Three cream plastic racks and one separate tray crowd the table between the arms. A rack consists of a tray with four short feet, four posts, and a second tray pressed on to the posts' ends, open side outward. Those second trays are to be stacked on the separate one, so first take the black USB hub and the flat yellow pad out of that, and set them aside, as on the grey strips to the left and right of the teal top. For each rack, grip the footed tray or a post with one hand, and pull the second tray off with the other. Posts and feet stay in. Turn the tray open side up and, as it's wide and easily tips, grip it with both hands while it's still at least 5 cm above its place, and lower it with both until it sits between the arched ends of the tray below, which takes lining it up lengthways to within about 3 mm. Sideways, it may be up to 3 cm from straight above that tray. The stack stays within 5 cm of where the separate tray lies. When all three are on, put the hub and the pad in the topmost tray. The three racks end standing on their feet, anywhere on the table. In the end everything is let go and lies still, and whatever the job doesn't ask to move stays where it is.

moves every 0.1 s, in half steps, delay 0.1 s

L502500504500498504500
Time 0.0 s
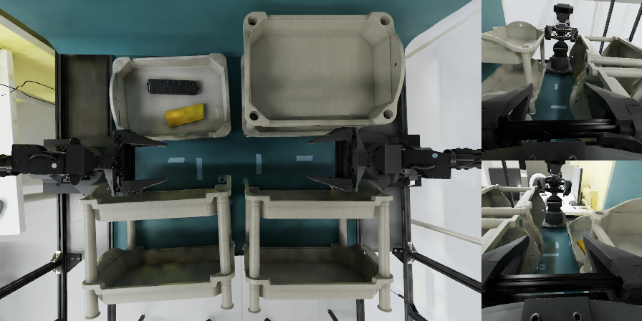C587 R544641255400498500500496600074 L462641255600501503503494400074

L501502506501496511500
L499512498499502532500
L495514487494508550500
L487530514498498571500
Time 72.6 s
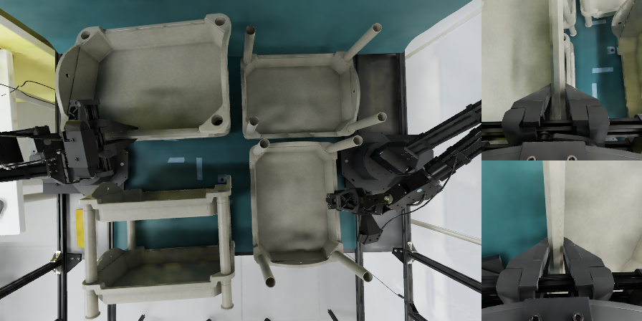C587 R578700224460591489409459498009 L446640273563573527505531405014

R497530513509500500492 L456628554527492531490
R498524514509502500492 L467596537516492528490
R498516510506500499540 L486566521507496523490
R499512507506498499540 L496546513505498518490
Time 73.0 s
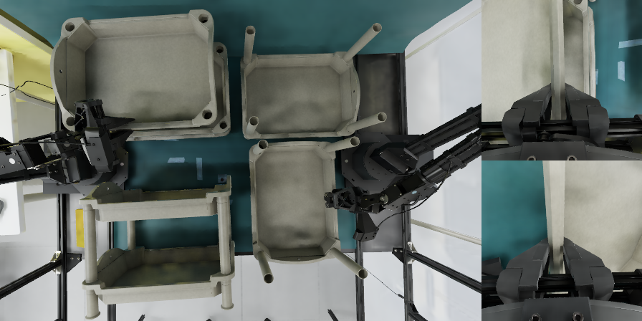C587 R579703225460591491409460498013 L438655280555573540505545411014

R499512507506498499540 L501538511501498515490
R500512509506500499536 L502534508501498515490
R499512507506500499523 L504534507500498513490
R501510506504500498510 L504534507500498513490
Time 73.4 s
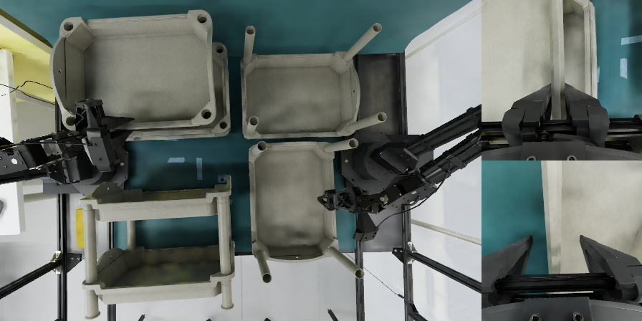C587 R578703225460591492409459497068 L437656281554573541505546412014

R501508506 L505528504499500512490
R500504504 L502518504499500507490
R500502504 L501508502
L499504503
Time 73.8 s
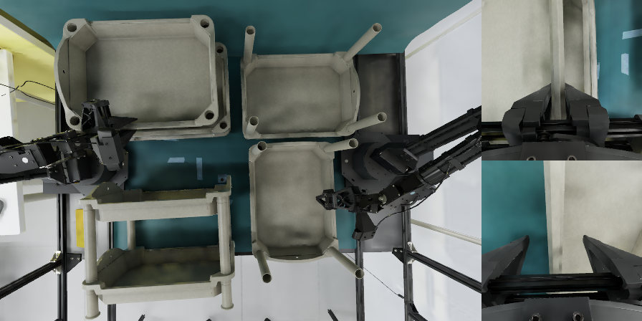C587 R578704226460591492409460496073 L438660281550576541503546411014

hold
hold
hold
hold
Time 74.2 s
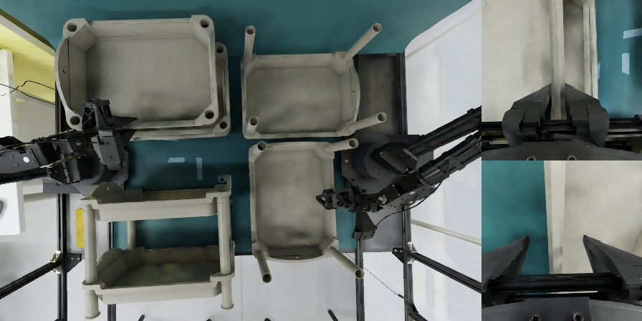C587 R578704226460591493409460496073 L438660282550576541503546411014

hold
R504490498
R506482499
R522456504506500499500
R535432507508500498500
R526400516507522496500
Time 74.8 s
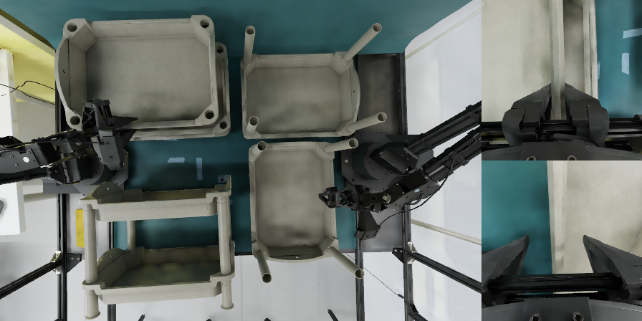C587 R581701228461592496408461496073 L437660282550576541503546411014

R509380522504546498500
R467372524498574505500
R434372521495588512500
R406382528496594518500
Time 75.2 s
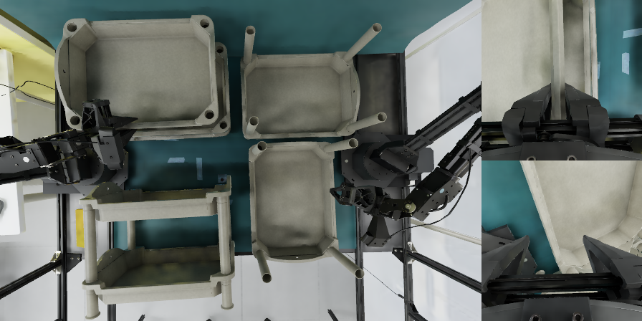C587 R581682232462592510411461524073 L437660282550576541503546411014

R397394535499594521500
R391402543500592522495
R389406546501592524495
R382408554499592528494
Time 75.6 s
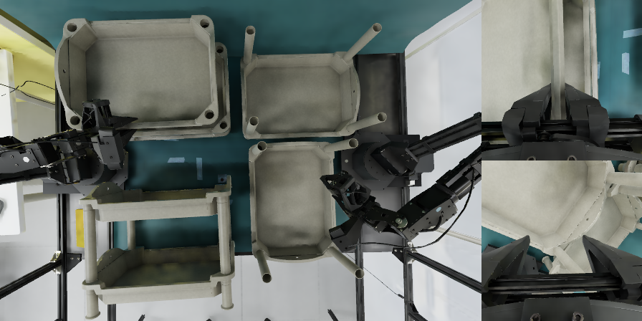C587 R564665239465588532444453568071 L437660282550576541503546411014

R380410560498590530500
R377410568496590536500
R375412571496588540500
R372414580496586545494
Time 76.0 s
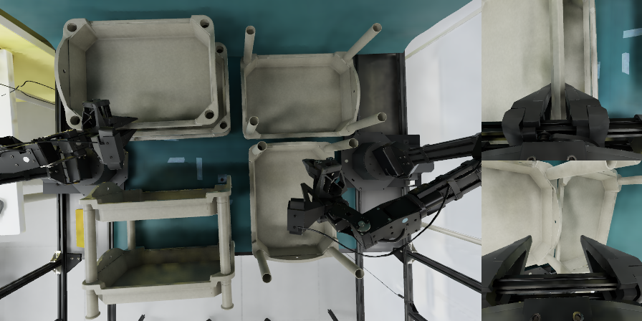C587 R543652249474583549499449586066 L437660282550576541503546411014

R371414585497584547494
R372420596499582550495
R374424604500580552500
R380434616503576555500
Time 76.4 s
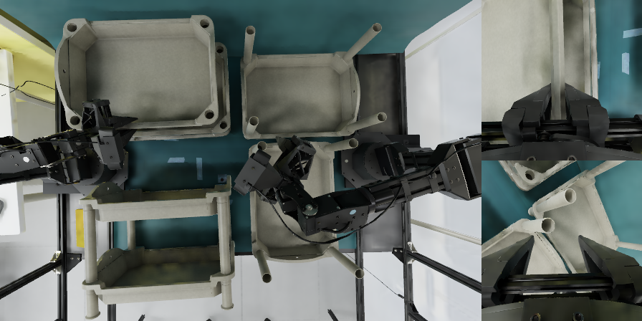C587 R520642264482578560554457573060 L437660282550576541503546411014

R386442624506574555500
R399454636509572556500
R411462641511572555500
R433478640514566549500
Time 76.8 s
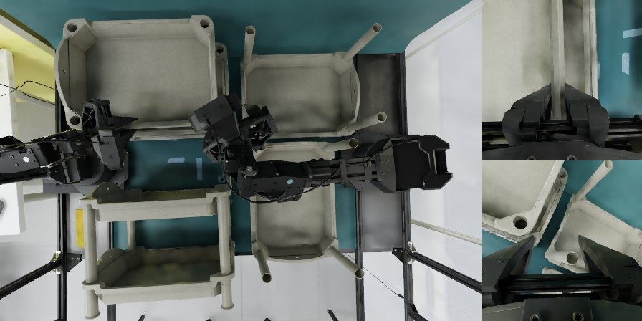C587 R499638285489572569590478538059 L437660282550576541503546411014

R454490637515560542500
R471490592513538529500
R486482555509522522500
R494470519508510516500
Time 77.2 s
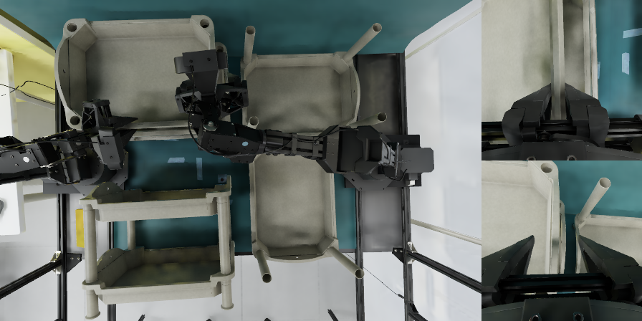C587 R489643306499566575600493507059 L437660282550576541503546411014

R501462502506504512500
R505460497506502511500
R507458496503502510500
R507458496503502510500
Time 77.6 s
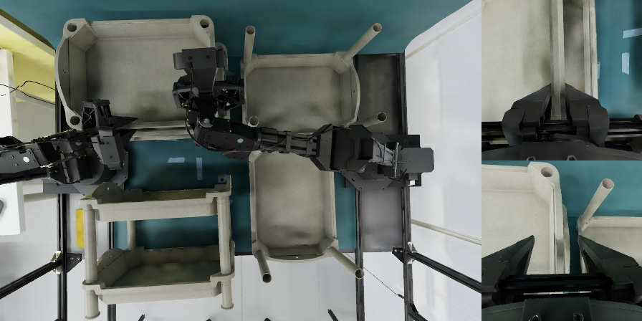C587 R488644308500565576600496504059 L437660282550576541503546411014

R505460497505500509500
R505468497504500507500
R504472495503498505500
R504476495
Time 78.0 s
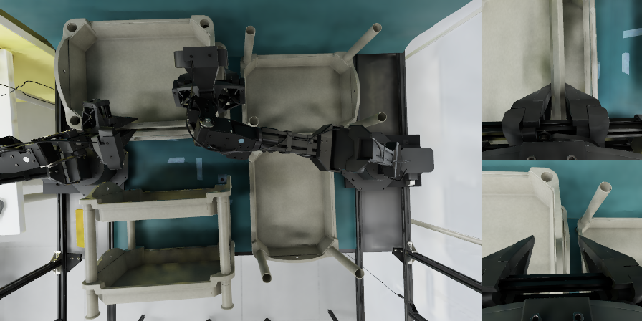C587 R488642308499564577600498504059 L437660282550576541503546411014

R503484496
R502494499
hold
hold
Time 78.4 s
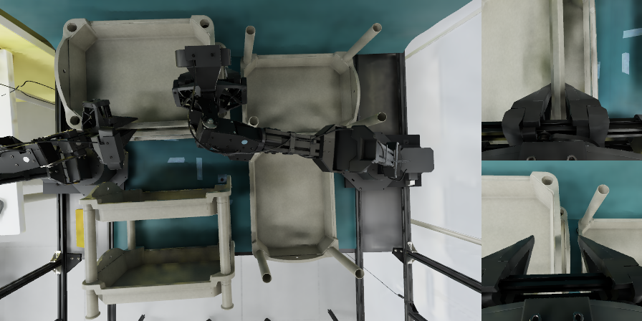C587 R489639307497564577600499504059 L437660282550576541503546411014

hold
R500504500
R501504502
hold
hold
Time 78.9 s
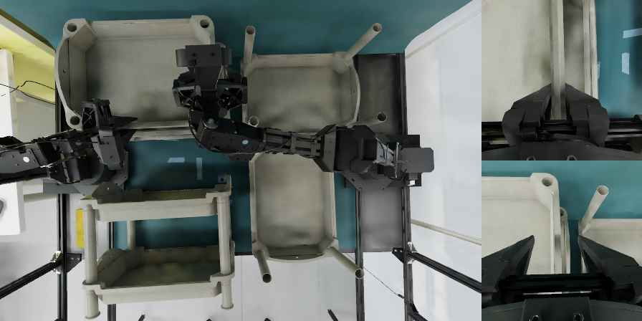C587 R489639307497563577600500504059 L437660282550576541503546411014

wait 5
R500510509499500503500
R501516520
R500524534498498505500
R501532545
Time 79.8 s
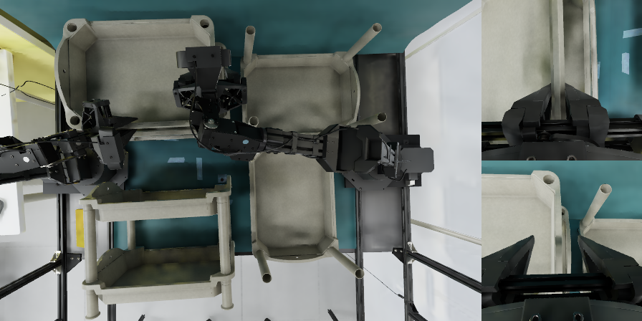C587 R488641308496564577600500506059 L437660282550576541503546411014

R503532553499500503495
R502532551499502503495
R500522534501502502488
R500512522500502500490
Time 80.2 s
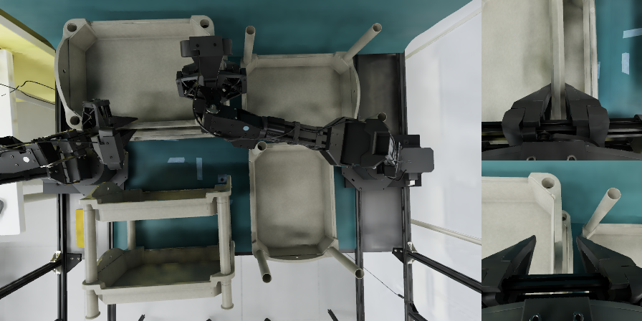C587 R488647315494564577600501506053 L437660282550576541503546411014

R501506511500500500494
R499506507
R501504506
R501502506
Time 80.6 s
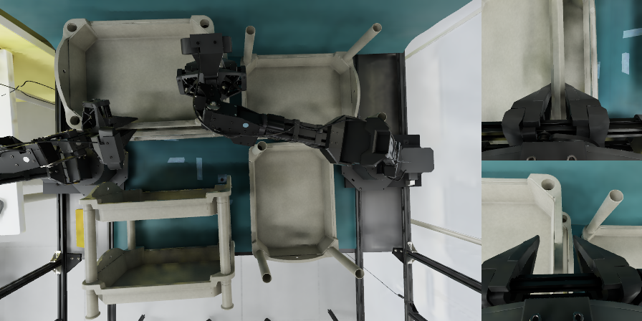C587 R488648317494564577600501507045 L437660282550576541503546411014

R503500505
R503500505498502501460
R502498508498502501460
R503500505500502500470
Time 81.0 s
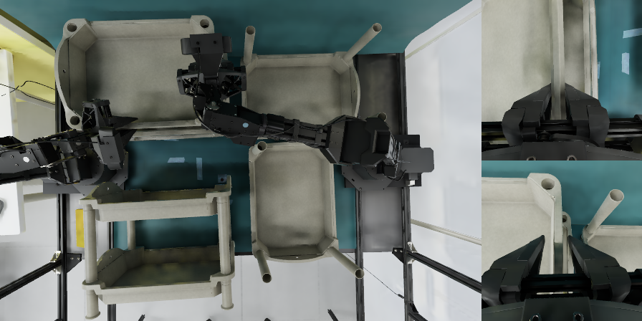C587 R488648317494564577600501506021 L437660282550576541503546411014

R500500504500502500490
R500500504500502500490
R499498503501500502490
hold
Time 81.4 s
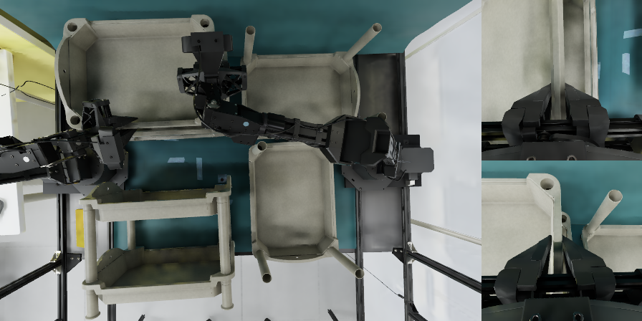C587 R488647317494564577600502506011 L438660282550576541503546411014

R499504503
R501504502
hold
hold
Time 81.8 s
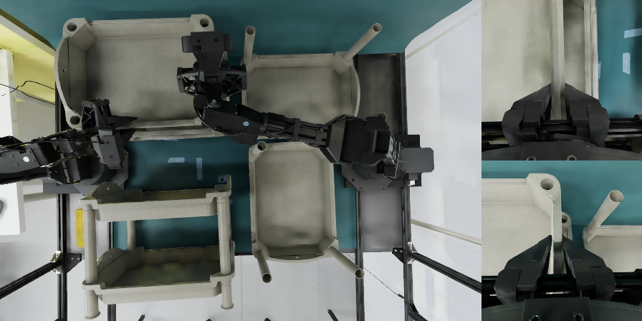C587 R488647317494564577600502506011 L437660282549576542503546411014

hold
R504498503
hold
hold
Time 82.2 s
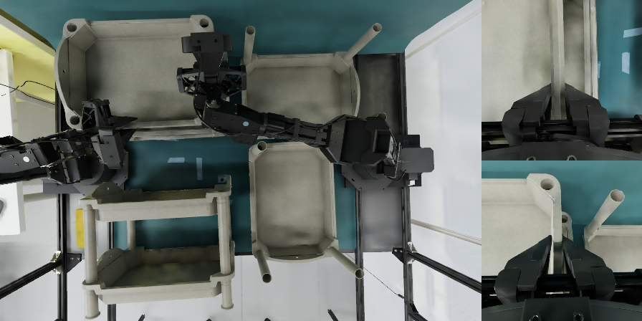C587 R488648317494564577600502506011 L437660282549577541503546411014

R513510500500502500490 L511506499502500504490
R521522498500502504490 L520514499501500506490
R533536499499502507490 L529520499500502509490
R538544500500500509490 L533526499501502511490
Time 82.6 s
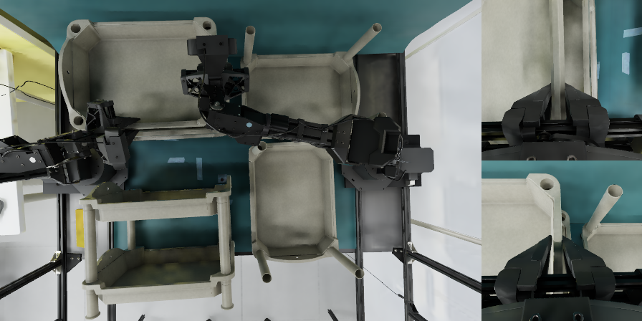C587 R490651317493564577600504505011 L439662282547578541502546411014

R530542502500498509490 L527526500500502509490
R521538505501498506490 L520522499
R516526505 L516516501
R515518503 L516514501
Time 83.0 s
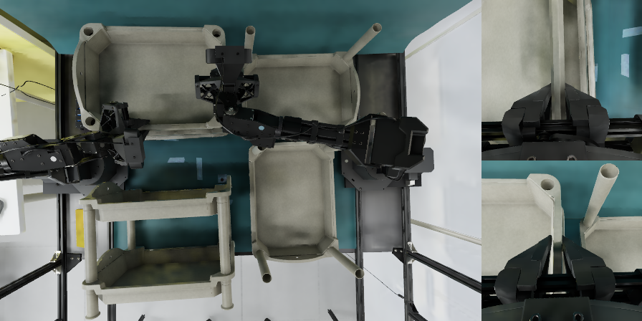C587 R495658316490563577599509505011 L443667282544580541499546411014

R515512503 L516512501
R515508503499500498490 L515512499
R505506502499500494490 L508514498502500495490
R499506503500500491490 L502522499503500492490
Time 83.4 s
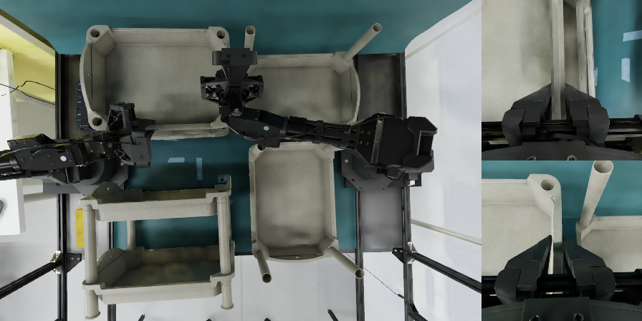C587 R498660317490563577599509506011 L446670282544580541499546411014

R496510502500502491491 L497526499502502490490
R491514500499502489491 L493530499501500493490
R490520503498502492491 L493526499
R491526505 L493526499499500498490
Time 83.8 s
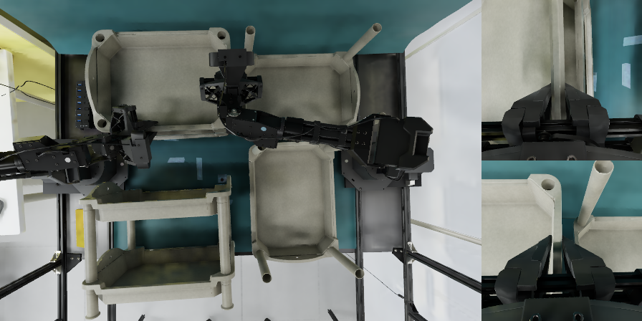C587 R498661316493564577600504506010 L447674282549577541502546411014

R491532505496500497491 L490526498
R492532506 L491524500498500501490
R492532506 L491522500
R495532507495502498491 L491520500496500502490
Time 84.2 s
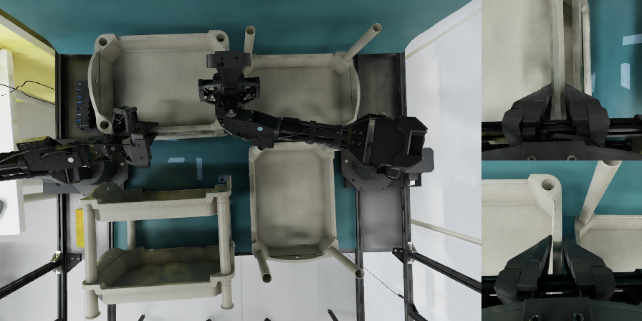C587 R497664317494564576600503506010 L446677282550577541503545411014

R497526506 L495514498
R498520505 L496508500
R497516506 L496508500
R498516505 L496506500
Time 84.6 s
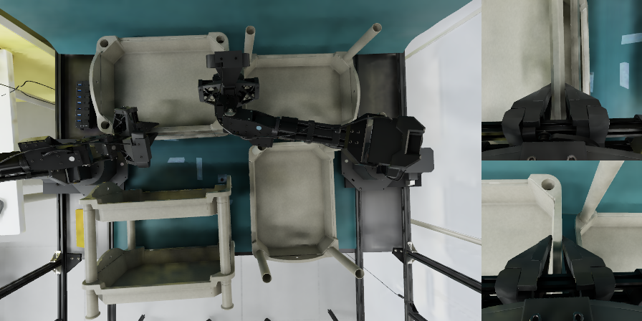C587 R497665317494565575600503506010 L446678281550577539503544410014

R497516506 L496506500
R497516506 L496506500
R498514505 L497504499
R500512504 L497504499
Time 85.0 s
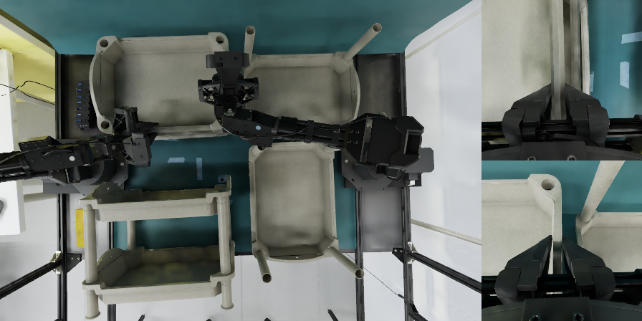C587 R496666317494566575600503506010 L445679282550577539503544410014

R499510503
R499508503
R501508502
R501506502
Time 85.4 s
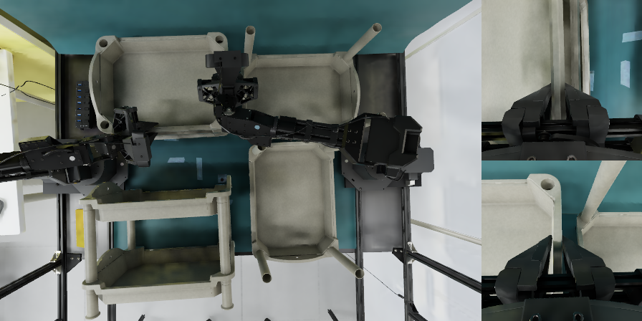C587 R496666317494566575600503505010 L445679282549577540503544410014

R501504502
R500504500
R500506500
R502504499
hold
R502502499500500500523 L502500499500500500515
R502502499502500499523 L500500500500500500515
R502500499500500500517 L500500500500500500511
R496492488
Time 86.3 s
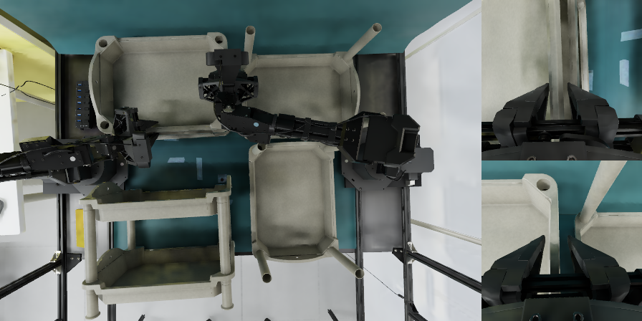C587 R497668319496566575600502504031 L445679281549578539501544410027

R494490488 L499496503
R493490486
R494492489 L501496502
R495484491501498502511 L502488499501500497518
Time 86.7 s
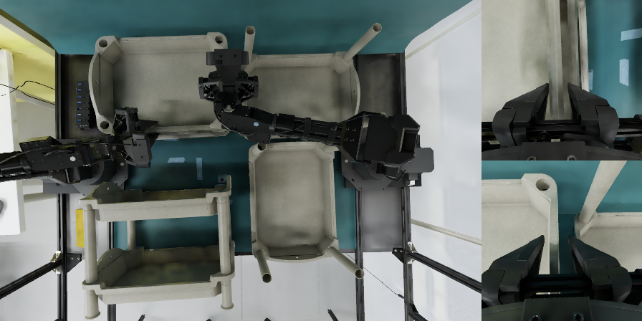C587 R497668319496566575600502504032 L445680281549578539501544410027

R498478496501498502511 L503482494501500497518
R503452501501500502513 L500462482500500500522
R504430500500502500508 L498442470499500503514
R500406487494496501505 L498416454494500501507
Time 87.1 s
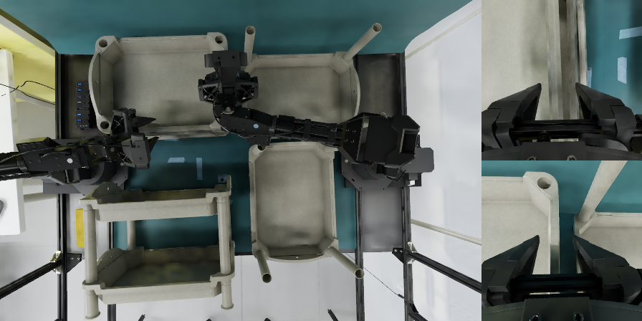C587 R497666318497566575600499505047 L444677280547579539501544410054

R496396475485488501500 L500400444488498499500
R479404441466468509500 L511380422473502491500
R462416414451454514500 L518366405460506484500
R448434392441442521500 L523364387451514480500
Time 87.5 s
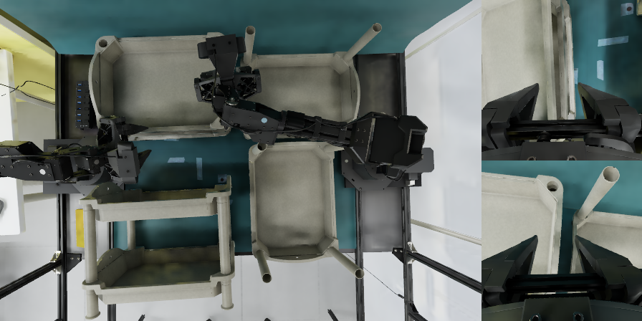C587 R496655313493574567599497514050 L444663270547582533501537407057

R443446381438436523500 L522368378448522482500
R440456376440432527506 L518374369448530486500
R439460378439430529506 L514380367449536488500
R438458377441430533505 L512392361449540493500
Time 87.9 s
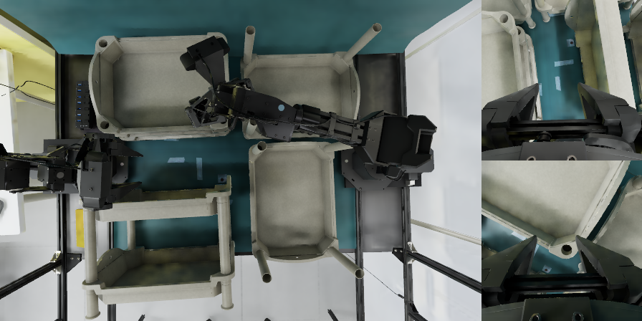C587 R486648288464591521582520553054 L448639247558582498490504401057

R437462373440430536500 L510396358450542494500
R436474367439432538500 L508414350447546503500
R436480364438434541500 L506426346444546509500
R439486369440442540500 L511464348438540523500
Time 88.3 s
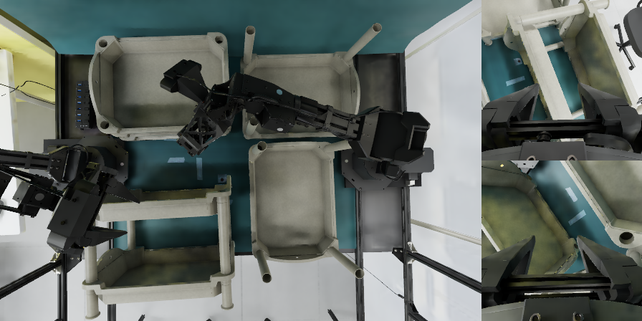C587 R476644265450581470547555570057 L450624223552575459467474409057

R443490376441448537500 L512492350435536536500
R451496392447460532500 L516536366434524550500
R461498403454468528500 L516564379436512563500
R469500423465476523500 L513590403442500571500
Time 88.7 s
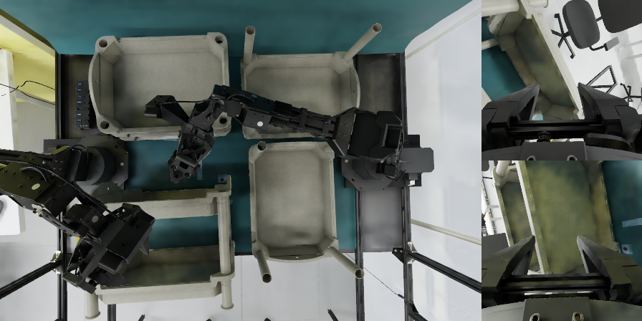C587 R468645245451556433514581557057 L453627198525562426465434433057

R476504440471482517500 L509598421449494571500
R482502462479490511500 L503572449465494554500
R487496480484496508500 L498544470477496534500
R491490491489498506500 L494514485486498516500
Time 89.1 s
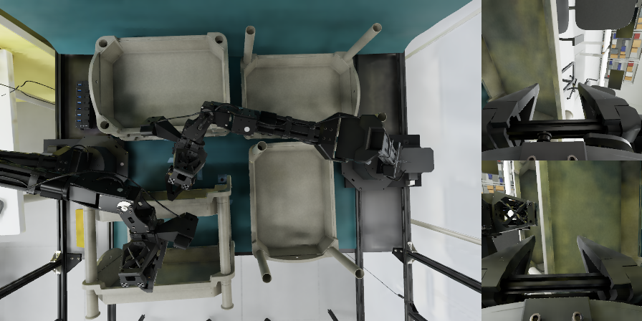C587 R465648235455542421502589546057 L455643187507547412498412453057

R495490496491498505500 L494498492491500505500
R496492497494500505500 L495490494
R496488497496500505500 L494490497
R496488500495500503500 L494490497
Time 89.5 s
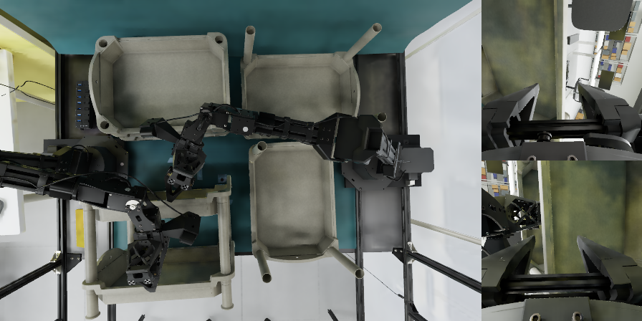C587 R464648235455540420501590544057 L455645186505544411504410456057

R497488499 L494490497
R497492499 L494492497
R498494501 L495494498
R498496501 L496494500
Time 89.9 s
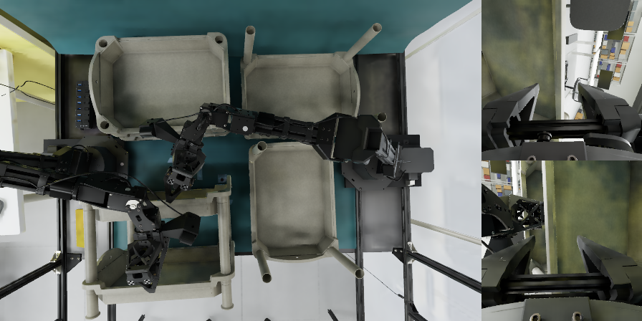C587 R464647234455538419500591543057 L455644185505543410503410457057

L498494501
hold
hold
hold
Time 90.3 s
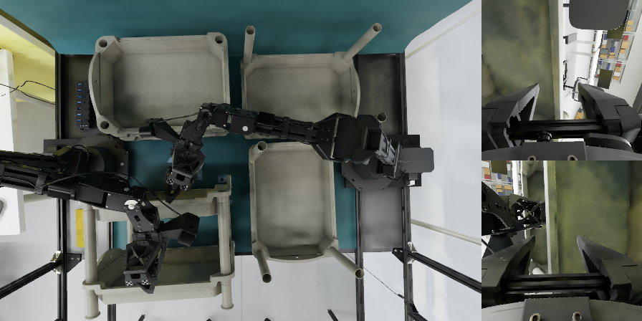C587 R464646234455538419500591542057 L455644185505543410503410457057

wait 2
R499500489 L501506488
R499502476501500502500 L502514478
R501508459 L500522462
R505516444 L503530453
R508512437 L503532453
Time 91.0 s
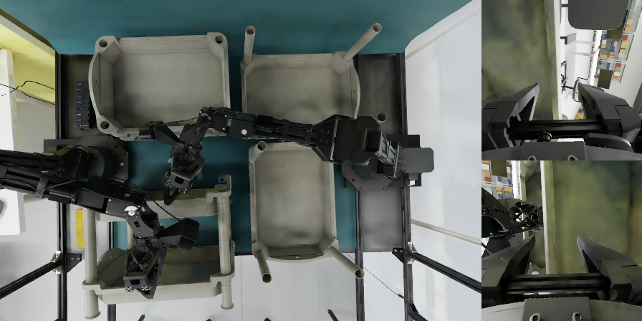C587 R463649231454538420501591543057 L455645181505542410502409458057

R512504440 L504530455
R512498458500498504487 L504526469501500502487
R509492475500498504487 L504518482500500500487
R510484488500498504492 L505512493501500502492
